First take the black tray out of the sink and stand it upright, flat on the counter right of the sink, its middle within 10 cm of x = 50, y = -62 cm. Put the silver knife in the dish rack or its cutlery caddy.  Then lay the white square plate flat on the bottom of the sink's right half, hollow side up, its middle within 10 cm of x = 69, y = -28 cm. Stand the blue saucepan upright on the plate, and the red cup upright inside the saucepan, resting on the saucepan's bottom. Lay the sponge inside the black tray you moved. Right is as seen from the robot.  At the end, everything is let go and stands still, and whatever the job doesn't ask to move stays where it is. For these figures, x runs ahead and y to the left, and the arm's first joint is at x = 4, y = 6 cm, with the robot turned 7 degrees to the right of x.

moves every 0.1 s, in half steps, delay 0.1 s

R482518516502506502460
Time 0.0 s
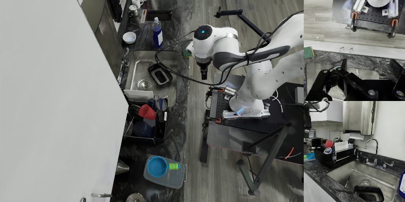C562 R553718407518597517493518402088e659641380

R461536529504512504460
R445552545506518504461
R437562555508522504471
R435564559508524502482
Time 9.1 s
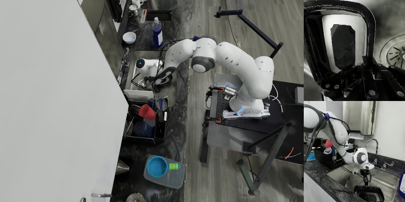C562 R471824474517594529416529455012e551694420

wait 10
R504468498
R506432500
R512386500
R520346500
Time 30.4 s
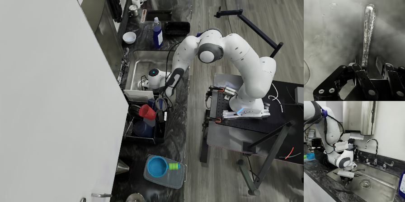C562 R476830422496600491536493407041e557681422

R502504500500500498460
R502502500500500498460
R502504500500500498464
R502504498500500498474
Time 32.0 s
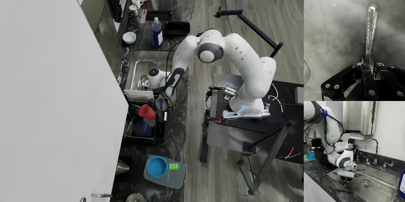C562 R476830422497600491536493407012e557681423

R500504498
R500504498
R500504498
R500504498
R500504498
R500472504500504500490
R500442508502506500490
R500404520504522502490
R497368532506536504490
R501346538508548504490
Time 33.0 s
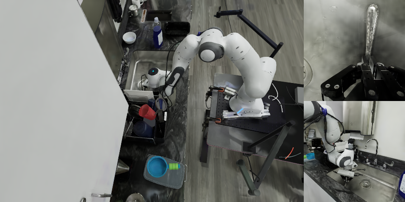C562 R475827423497600492531493405012e559679422

R511340538510554504490
R523346534512556504490
R533356531512556506490
R542366521514556510490
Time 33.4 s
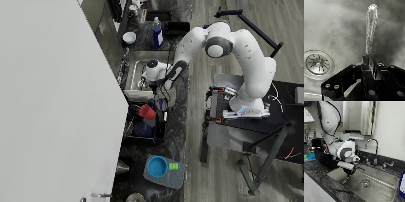C562 R474809428494600496507497400012e565667419

R548372511516556512490
R554378503518556516490
R556380497520554520490
R560384493522552524490
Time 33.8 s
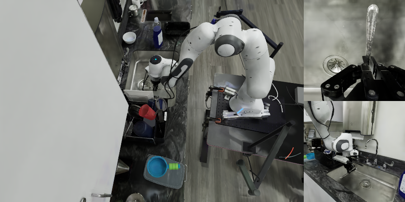C562 R479795431492600505480504402012e572656411

R564386493522550526490
R568390489521550528490
R570392485521550530490
R570394479519548530490
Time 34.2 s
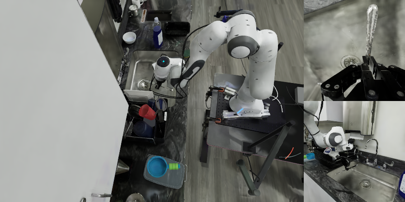C562 R486784431487597521456513411012e582646401

R568396475517548532490
R569396471517548532490
R572398473517548530490
R575396471517546528490
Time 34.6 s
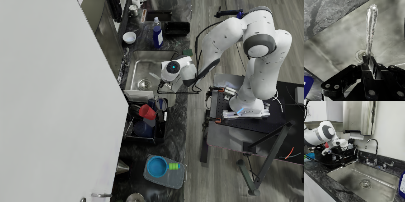C562 R494773429482591536435517426012e594639396

R575396469517546528490
R575396461517544530490
R575396455519542532490
R575392441521538536490
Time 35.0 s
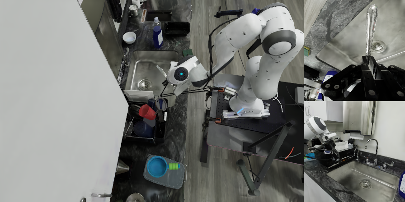C562 R503761426483584551417516446012e608635393

R575390431523534538490
R574388413525524542490
R570388401529516545490
R558404399525502540490
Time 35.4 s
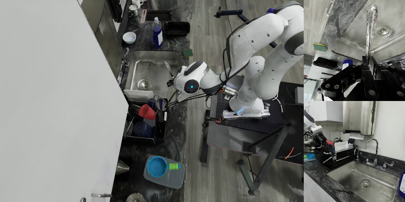C562 R511746417480572566407508463012e622633390

R546418405523494534490
R536432413519488530490
R527452442514490522490
R519460440512484520490
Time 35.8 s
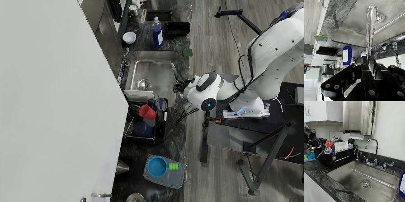C562 R516735402468559574408498462012e633633388

R513462432514478518490
R511464426514476518490
R510464414516470518490
R506466410518466518490
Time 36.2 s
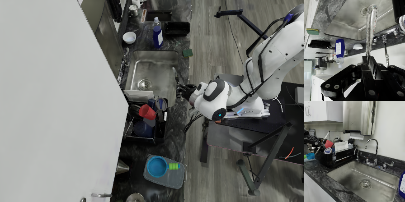C562 R516730392456549575412494453012e637634387

R505470424514470514490
R505472424514468514490
R501470422516466514490
R503472432514470512490
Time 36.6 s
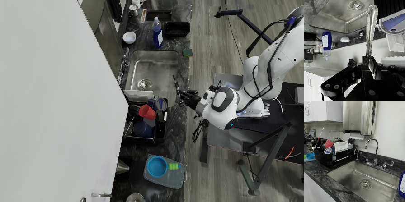C562 R514727380442539571421493439012e638634385

R505472426516468512490
R503472420516466512490
R503476430514470512490
R503478424514468512490
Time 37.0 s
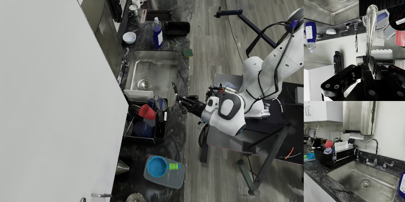C562 R513723368429530563432494427012e639635385

R501478420516466512490
R503482430514470510490
R501484424516468510490
R497482420518466510490
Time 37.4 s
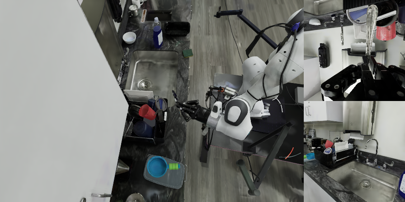C562 R512719356418520553445496416012e640635384

R497486428516470510490
R487488426514472510490
R477490420514470510490
R471490419514472508490
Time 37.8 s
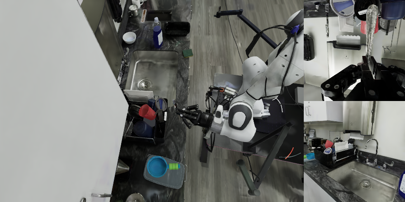C562 R510716345409510541459501409012e638635382

R451498427512476506490
R435506437510480504490
R419512445508484504490
R435516463504490500490
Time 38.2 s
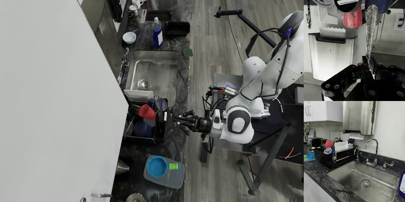C562 R503714335404503528472506404012e631634380

R426524473
R420528481
R410528482
R424526489
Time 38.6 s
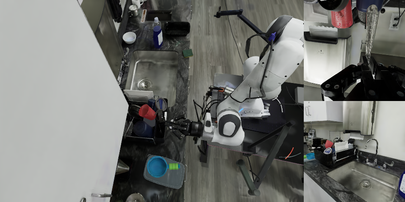C562 R493716330403501525475507403012e619634377

R434548491
R446568489
R452580489
R462570491
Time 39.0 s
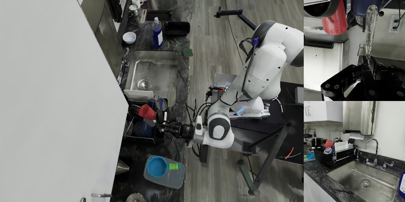C562 R484721329403502525475507403012e606636375

R470566493
R480556496
R486550496
R490544498
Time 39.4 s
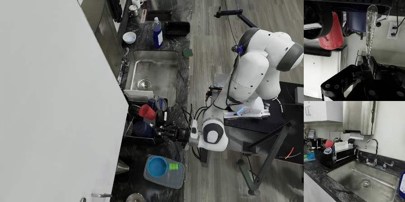C562 R480731328403502525475507403012e595640373

R494536498
R494530498
R496524498
R496520498
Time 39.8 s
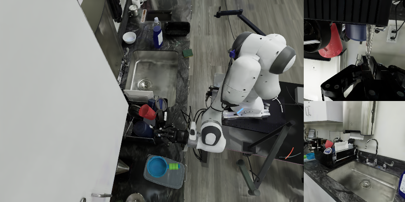C562 R479737328403503526475506404012e590643372

R498520498
R498520498
R500516498
R500510498
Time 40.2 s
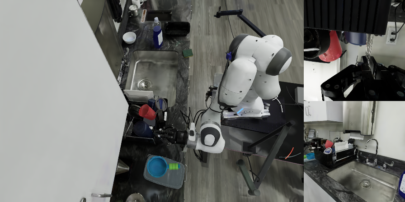C562 R478740328403503526474506404012e587644371

R500504498
hold
hold
hold
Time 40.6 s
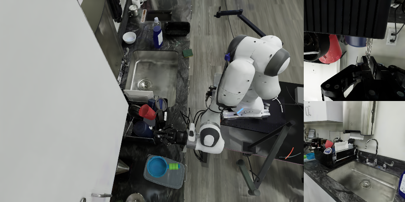C562 R478741327403503526474506404012e586645371

hold
R504504500
R504510502
R506516502
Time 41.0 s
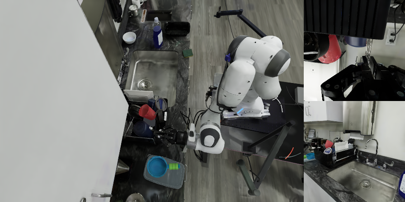C562 R478741327403503526475507404012e586645370

R506520502
R506524502
R508526504
R508524504
